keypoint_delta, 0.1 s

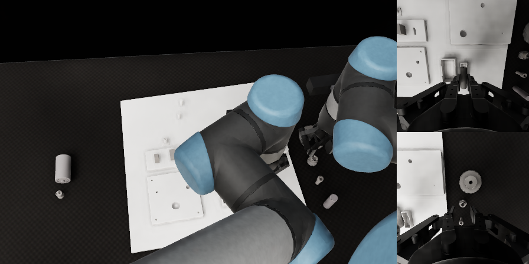R 264 687 357, 0 100 0, 99 0 16, 33. L 106 686 283, 0 100 0, 99 0 17, 14. Camera 760, 0 87 50, 100 0 0

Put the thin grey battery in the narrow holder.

R500500500504500501496500499 L501502501486499497513499501
